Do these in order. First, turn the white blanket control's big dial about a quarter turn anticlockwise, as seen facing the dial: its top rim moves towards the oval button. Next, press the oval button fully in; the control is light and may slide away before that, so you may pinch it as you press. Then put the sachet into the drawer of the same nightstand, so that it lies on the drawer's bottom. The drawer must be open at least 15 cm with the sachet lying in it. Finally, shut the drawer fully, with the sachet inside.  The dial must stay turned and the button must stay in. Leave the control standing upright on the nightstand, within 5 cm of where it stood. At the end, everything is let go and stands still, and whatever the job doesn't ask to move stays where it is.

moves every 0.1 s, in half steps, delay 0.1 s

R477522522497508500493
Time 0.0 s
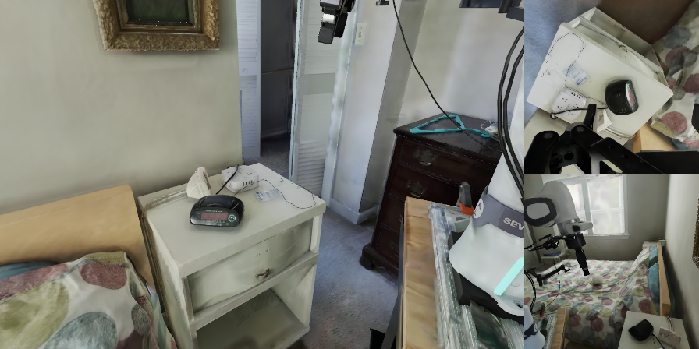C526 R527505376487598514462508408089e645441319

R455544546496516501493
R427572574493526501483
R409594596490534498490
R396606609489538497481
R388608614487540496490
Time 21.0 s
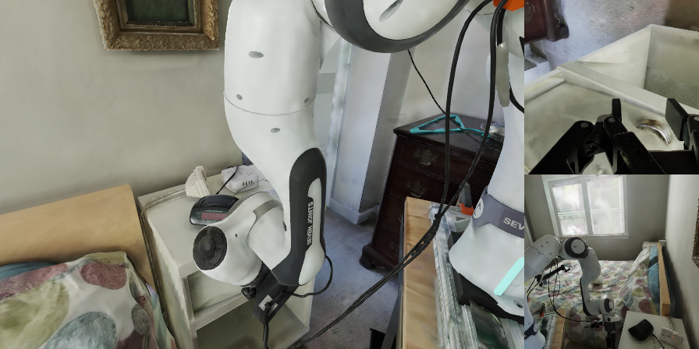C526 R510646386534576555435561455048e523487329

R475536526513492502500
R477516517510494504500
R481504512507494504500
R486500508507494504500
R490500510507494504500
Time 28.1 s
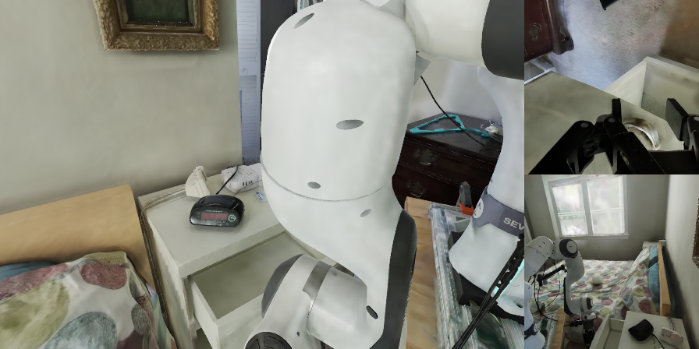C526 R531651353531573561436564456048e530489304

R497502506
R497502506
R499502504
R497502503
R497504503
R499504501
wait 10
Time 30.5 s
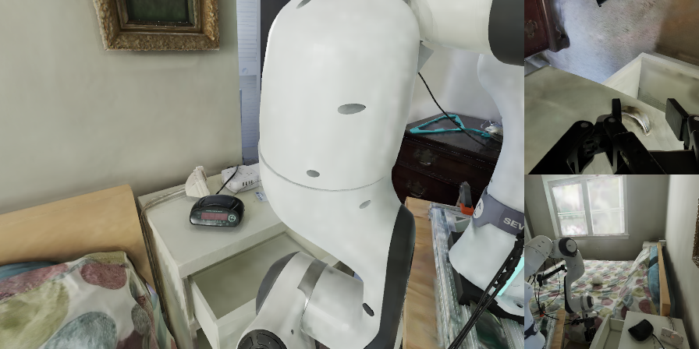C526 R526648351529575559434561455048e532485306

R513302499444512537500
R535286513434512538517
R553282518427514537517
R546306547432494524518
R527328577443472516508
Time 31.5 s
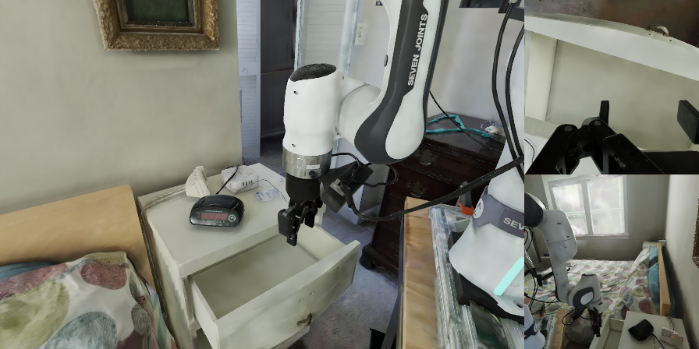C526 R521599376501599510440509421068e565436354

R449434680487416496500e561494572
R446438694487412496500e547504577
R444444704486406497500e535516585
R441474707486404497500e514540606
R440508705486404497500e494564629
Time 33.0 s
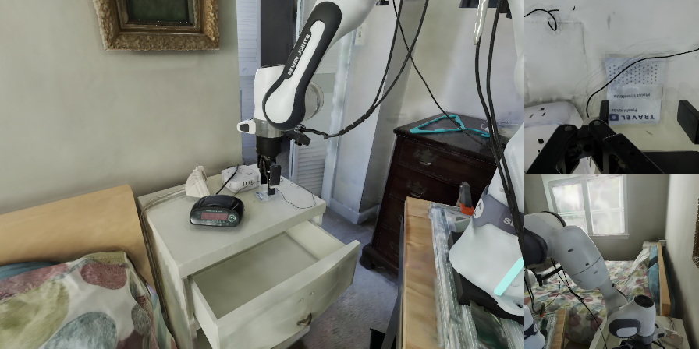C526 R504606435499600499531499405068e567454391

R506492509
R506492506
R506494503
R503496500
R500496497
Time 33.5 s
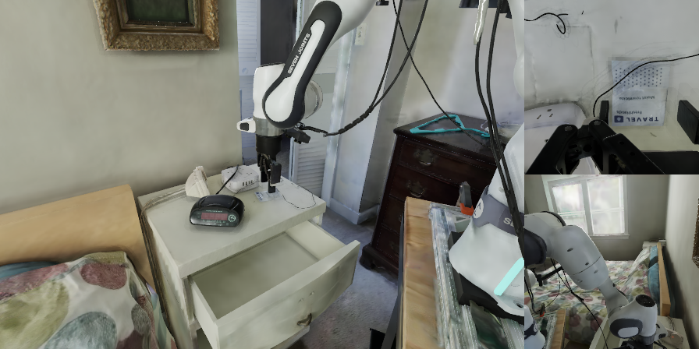C526 R504605437500600499532499405068e567454392

R499496496
R499496496
R500496497
hold
hold
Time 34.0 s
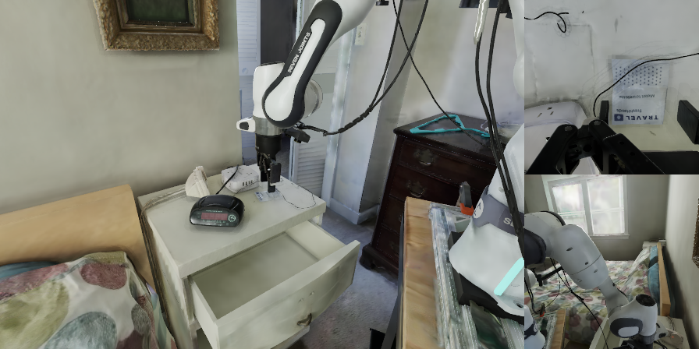C526 R504604437500600499532499405068e567454392

R503500497
R503502497
R501502496
R501500496
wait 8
R497512500
R493522501501504501500
R493534501
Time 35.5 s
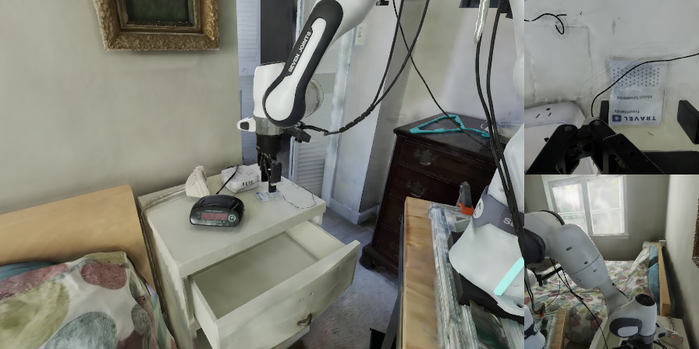C526 R505604436501600499532499405068e568454391

R491544503
R493546504
R493546507
R490540510
R488534511
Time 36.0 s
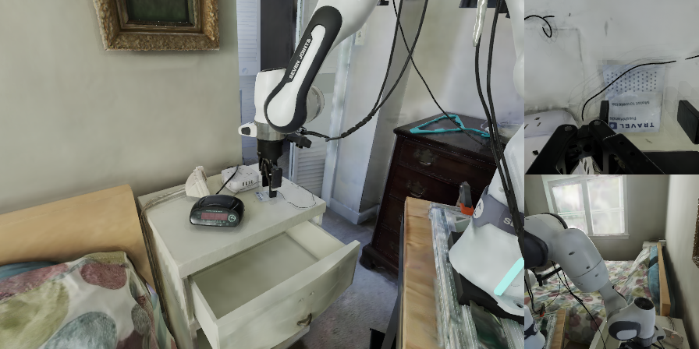C526 R505608435500600498530498405068e567455393

R487526513
R487522515
R487520515
R486518517
R487518515
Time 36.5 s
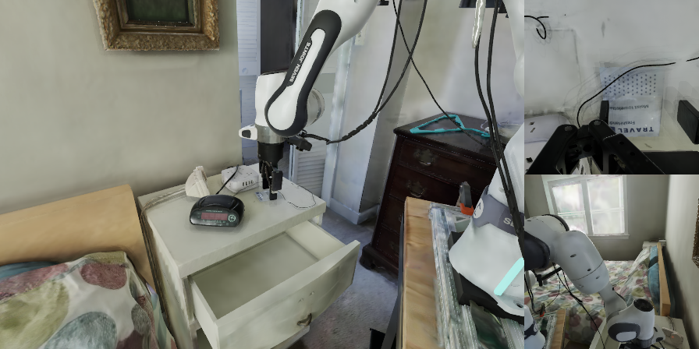C526 R505610435500600498530498405068e566457393

R487518513
R491514508501500499473
R494508506500500500473
R499502504500500500475
R500500500
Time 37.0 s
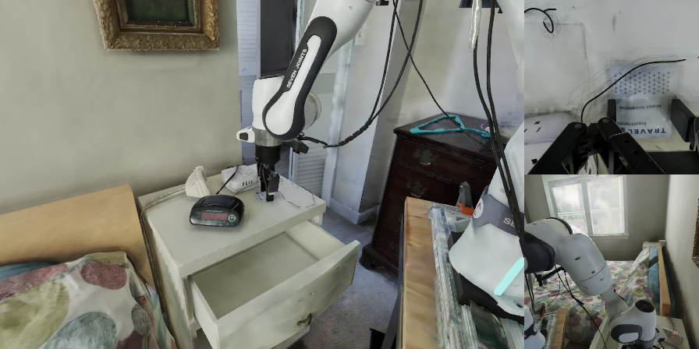C526 R503612436500600500530500405055e564459394

R500500500500500500504
hold
hold
hold
hold
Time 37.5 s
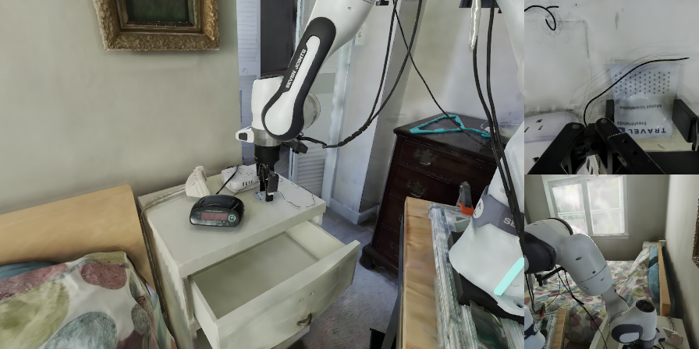C526 R503612437500600500530500405059e564459394

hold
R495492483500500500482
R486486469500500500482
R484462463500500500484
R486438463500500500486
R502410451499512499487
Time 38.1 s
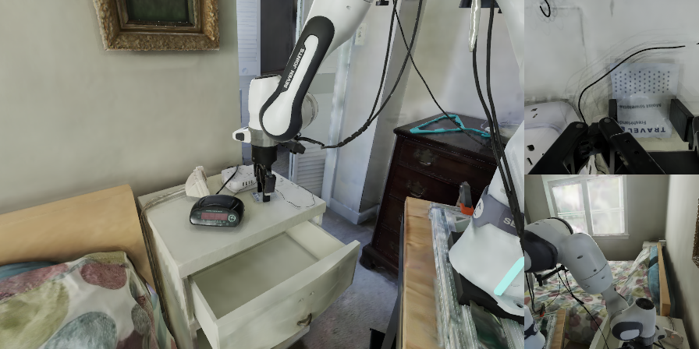C526 R500611435500600500530500405054e563458392

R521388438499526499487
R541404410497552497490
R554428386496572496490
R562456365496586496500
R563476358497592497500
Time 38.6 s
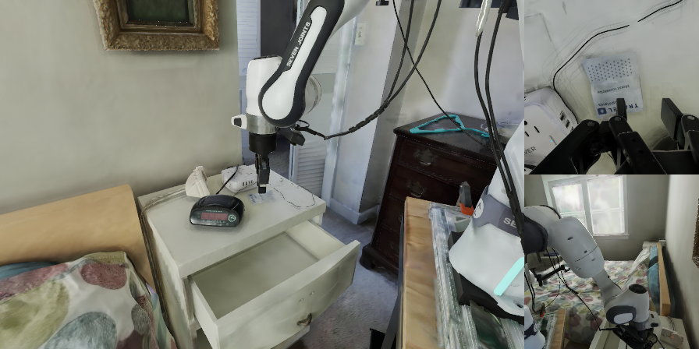C526 R500600424499600501506501400040e565449384

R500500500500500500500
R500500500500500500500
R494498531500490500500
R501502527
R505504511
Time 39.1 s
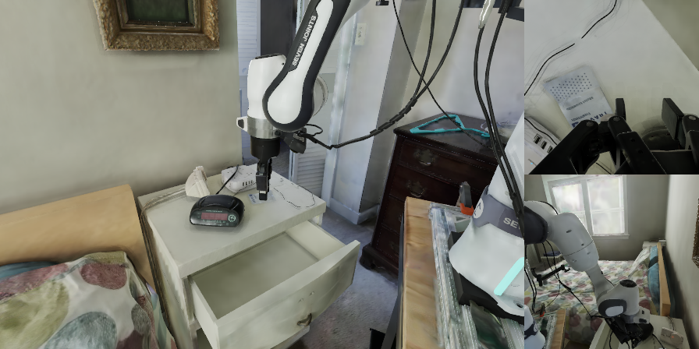C526 R501599416499600502487501401041e564445377

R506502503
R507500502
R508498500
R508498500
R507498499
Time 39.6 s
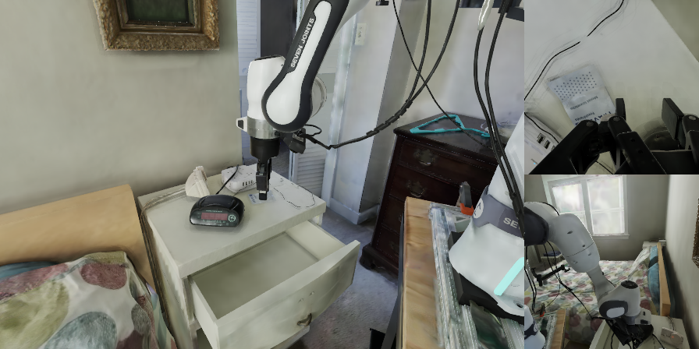C526 R501600417500600501488501401041e564446378

R503496497
R500496494
R497496494
R499496496
hold
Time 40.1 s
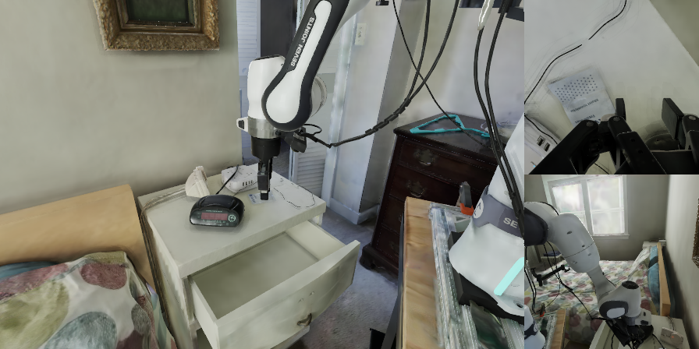C526 R502600417500600500489501401041e564446379

hold
hold
hold
R499500531499478501525
R499504562497456500525
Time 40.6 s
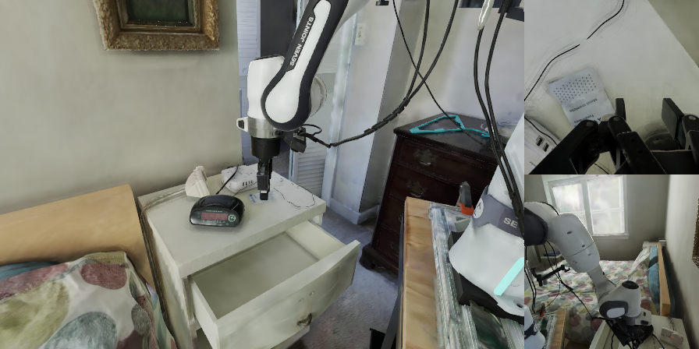C526 R502600417500600500490500401042e564446379

R500512586497442500525
R495526599497438500515
R493542585497448500505
R489554569499460499500
R487548541500476500500
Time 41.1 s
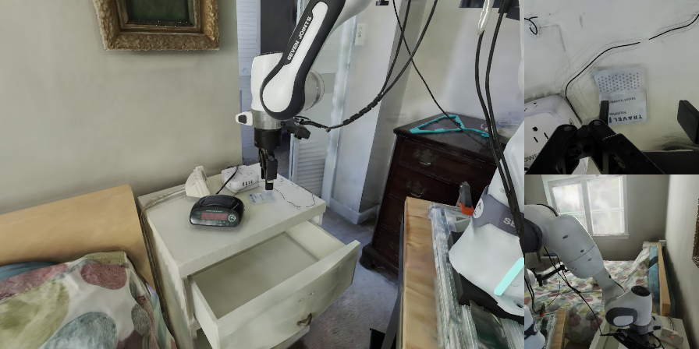C526 R503599431500600498521498402068e568449386

R484538521500486500500
R486526508500492500500
R490516504503494500500
R493512504
R497512506
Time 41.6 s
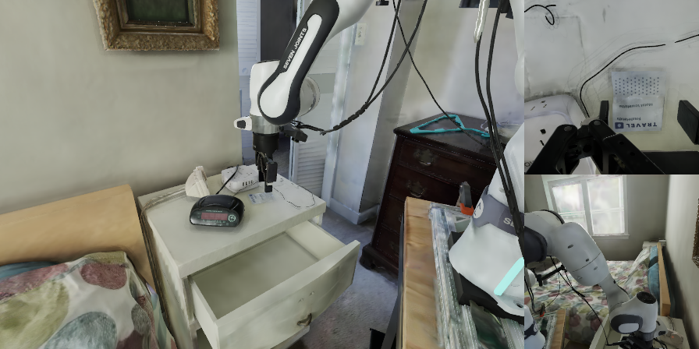C526 R502603434500600497528497404068e567453390

R496512504
R496510504
R497508503
R497504503
hold
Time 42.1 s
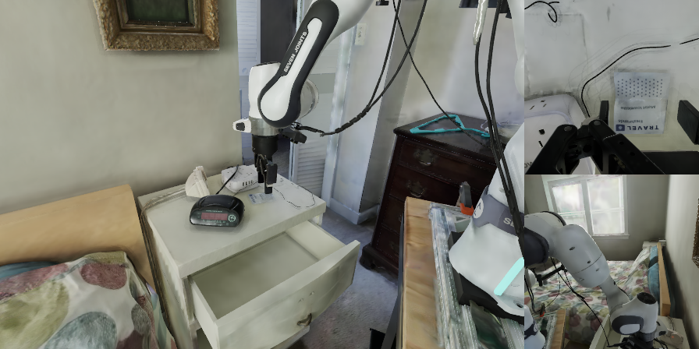C526 R502605435501600498530498405068e566454391

hold
hold
hold
hold
hold
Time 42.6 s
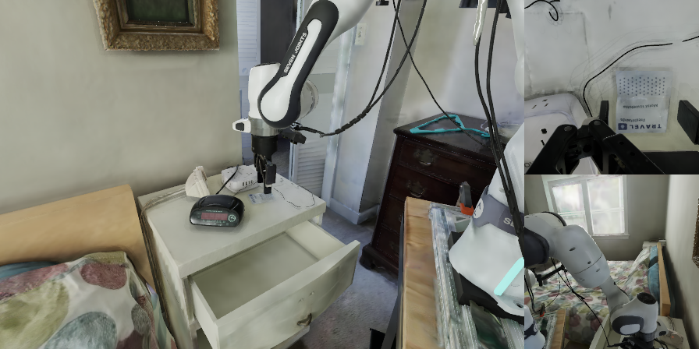C526 R501605435500600499529499404068e566455391

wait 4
R499506493
R495512489501502501500
R495524489
R496532490
R499534493
R499530499
R499524501
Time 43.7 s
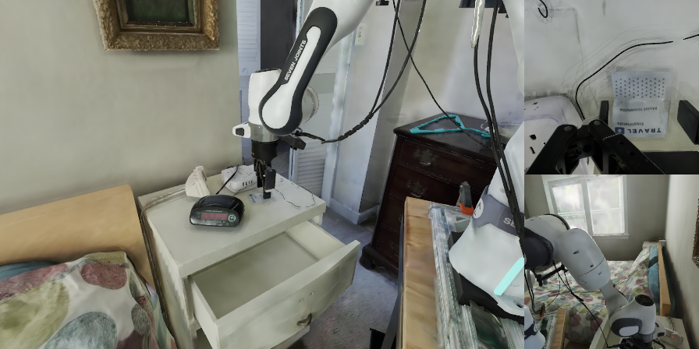C526 R501609434500600499528499404068e564456392

R496518504
R494510506
R493506504
R491504506
R491502506
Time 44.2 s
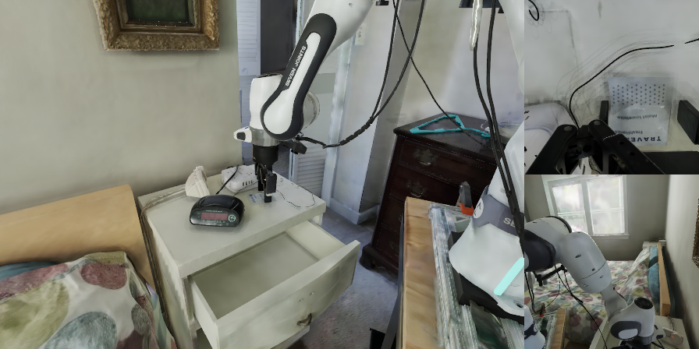C526 R501611433500600499528499404068e564458393

R493502507
R494502506
R497504503
hold
hold
hold
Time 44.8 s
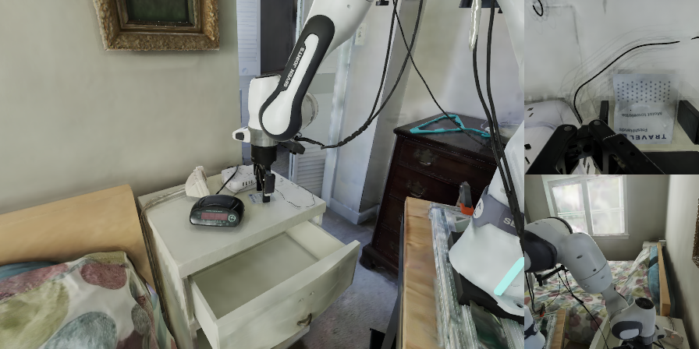C526 R500611434499600499528500404068e563458393

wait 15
R501498499
R500498497
R500498497
R500498497
R501498499
R501498499
hold
hold
hold
hold
hold
R503500497500500500494
R503500497500500500494
hold
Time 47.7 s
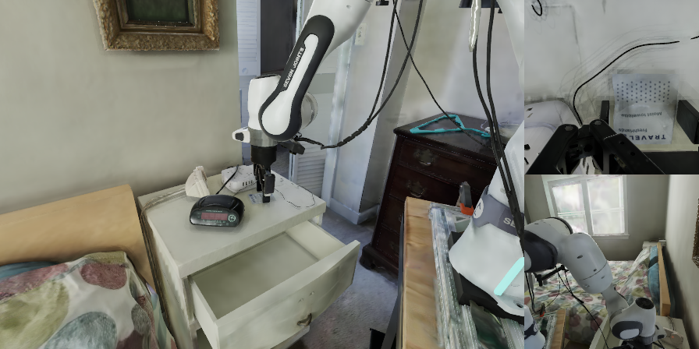C526 R501612434500600499528499404064e563458393

hold
hold
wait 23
R500502500500500500494
R500502500500500500494
R500502500500500500495
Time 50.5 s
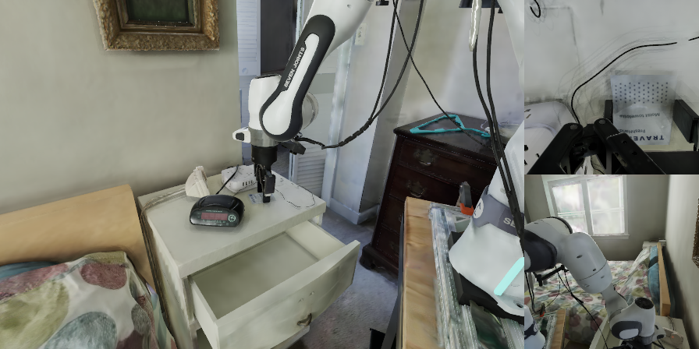C526 R501611434500600499528499404059e563458393

hold
hold
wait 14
R500502500500500500485
R500502500500500500485
R500502500500500500486
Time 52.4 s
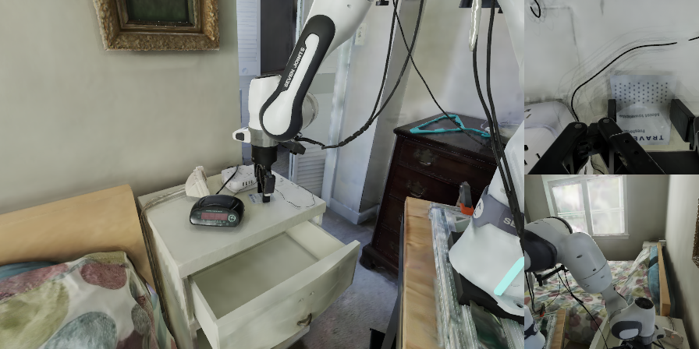C526 R501611434500600499528500404055e563458393

hold
hold
hold
hold
R500506500500500500489
R501508499500500500495
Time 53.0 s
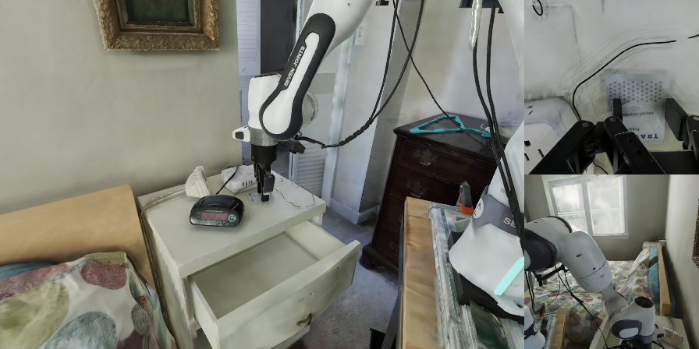C526 R500611434499600500528500404044e563458392

R503508500
R503508500
R503508500
R503508500
R503508500
R503508500
R503508500
R503508500
R503508500
R503508500
R503508500
R503508500
R503508500
R503508500
R503508500
R503492500
R503478500
R507474504499502499513
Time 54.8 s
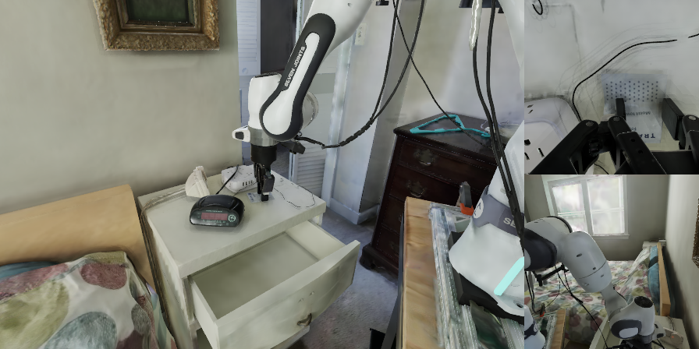C526 R500611434499600500528501404041e563458392

R510468510499502499513
R512472516499502499526
R515476519499502499517
R512484516499500499516
R510490513499498499507
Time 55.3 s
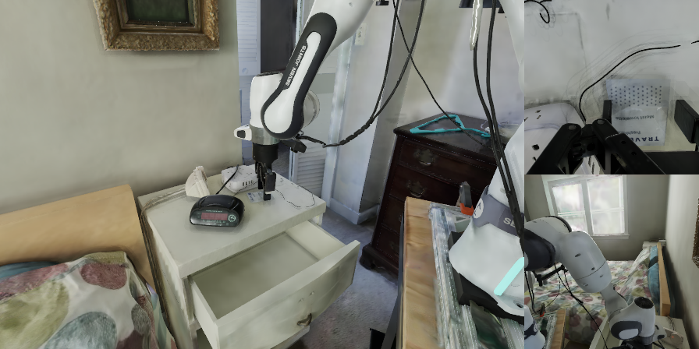C526 R502610435499600501527501404067e564457393

R506494509
R501498504
hold
R499496504
R497494506
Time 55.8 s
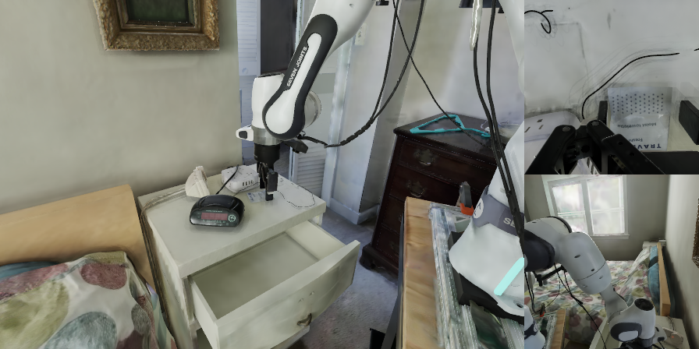C526 R503611436500600500526500403070e564458393

R496492507
R496492507
R497492506
R500494503
R501496499
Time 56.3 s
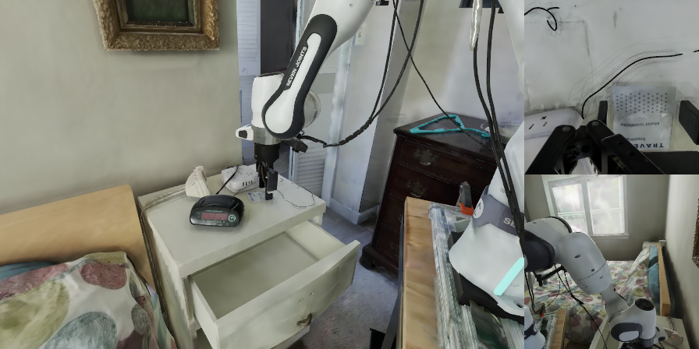C526 R502611437499600501528501404070e564458393

R500496497
R499498496
R499498496
hold
hold
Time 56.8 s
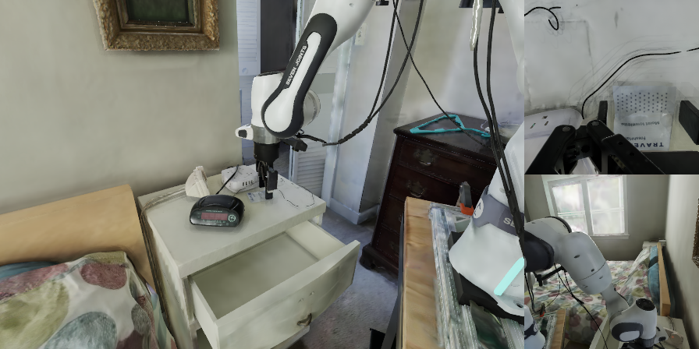C526 R502610437500600500528500404070e564458393

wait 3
R501500499
R500506497497502500500
R500512497
R500516497
R499518499
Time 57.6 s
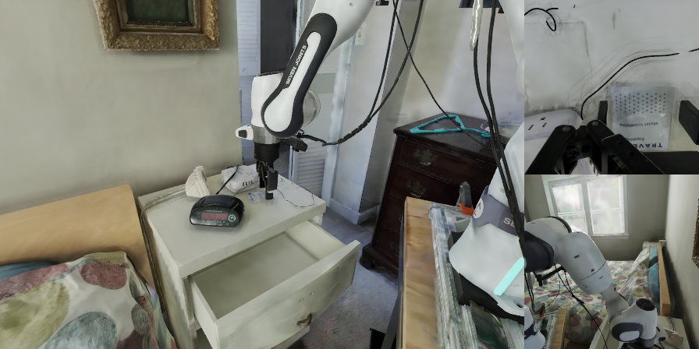C526 R503610437500600500527500404070e564458394

R499522499
R497522500
R496522501
R494520503
R494518506
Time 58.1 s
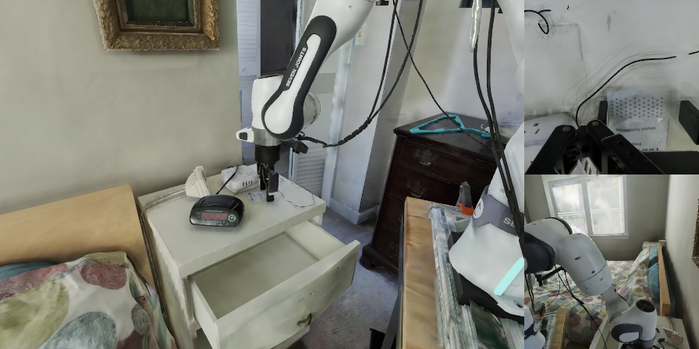C526 R503612436501600499527498404070e564459394

R493520507
R493518507
R493518507
R493520507
R493520507
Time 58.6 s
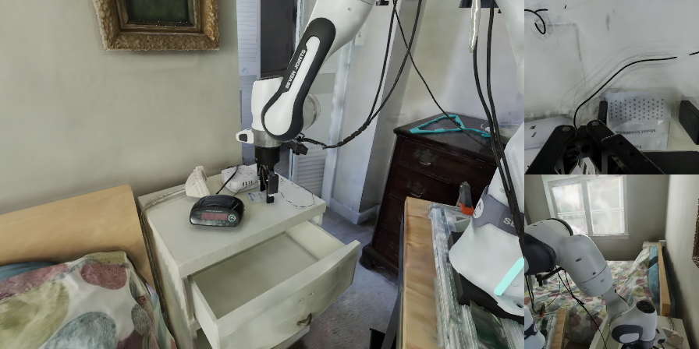C526 R503613436501600498527498404070e564459394

R493520507
R493522507
R494522506
R494520506501500501494
R494520506501500501494
R494520506501500501492
R497520500
R497520500501500501495
R497520500
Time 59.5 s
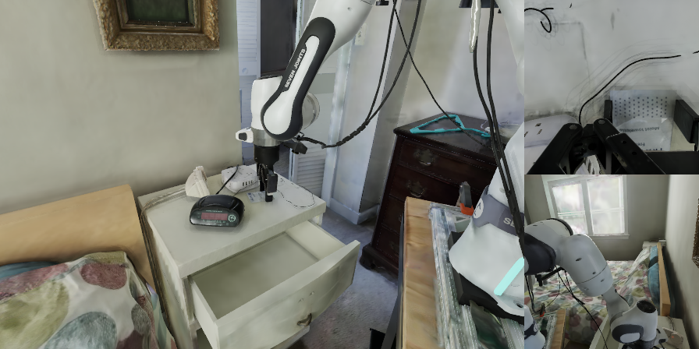C526 R503612437500600499527499404062e564459394

R497518500501500501495
R499518501
R499518501501500501495
R500516500
R500516500501500501494
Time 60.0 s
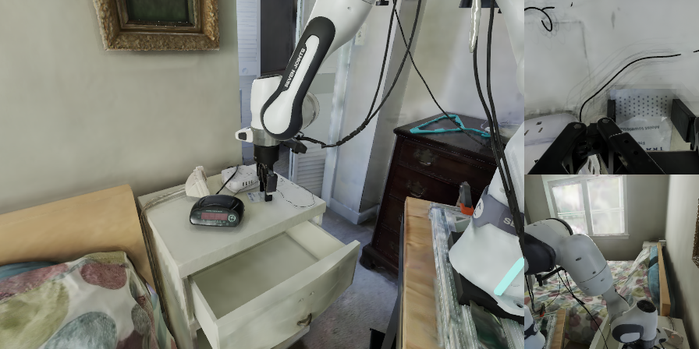C526 R503612437500600499527499404056e564459394

R500514500501500501495
R500514500501500501486
R500512500501500501487
R500512500501500501487
R500512500
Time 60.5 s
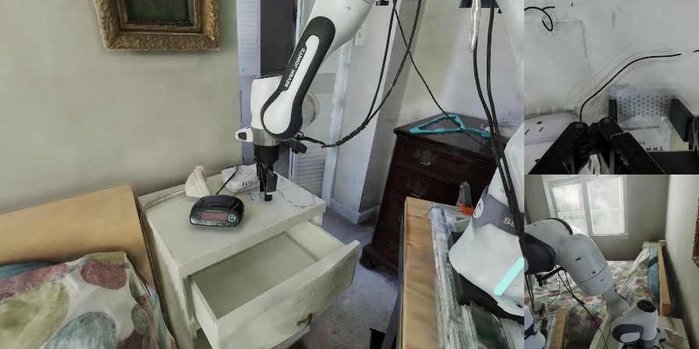C526 R503612437500600499527499404054e564459394

R500512500
R500512500
R500512500
R500512500
R500512500
R500512500
R500510500
R500508500
R500506500
R500500500
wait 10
R499486490
R495472480
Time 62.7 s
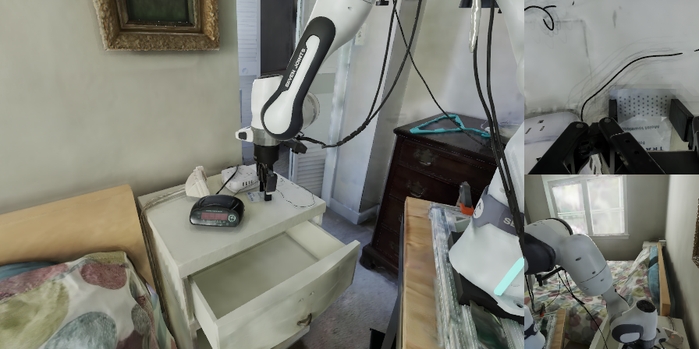C526 R502612437500600499527499404054e564458394

R496430473
R499390467
R512390444499526496490
R528406420497550494490
R544442390497572494490
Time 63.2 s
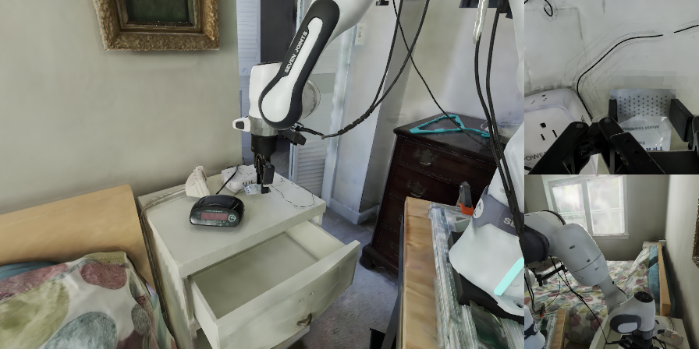C526 R500602433498600500522500402054e566452389

R550470368497582494490
R552486358499588496490
R552492358500590497490
R550490362501592499490
R549488366503592497490
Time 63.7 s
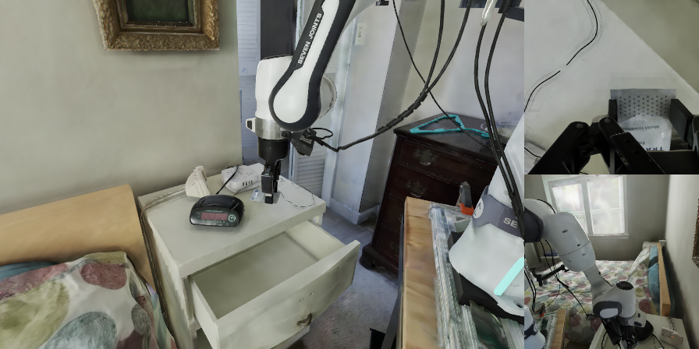C526 R507600410499600498472498404054e566443376

R547492374503592497490
R545496376501592499490
R539526393501580499490
R534556406501566499490
R525602440501542499490
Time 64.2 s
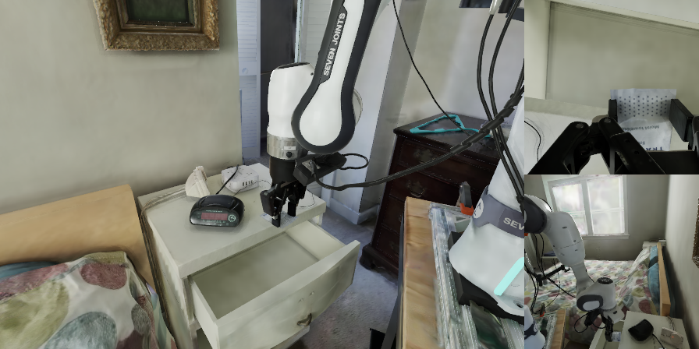C526 R514602387499600500427499432054e562441364

R515644466500524497490
R506678489500514497490
R501698501499508496490
R493698504499506496490
R487690504
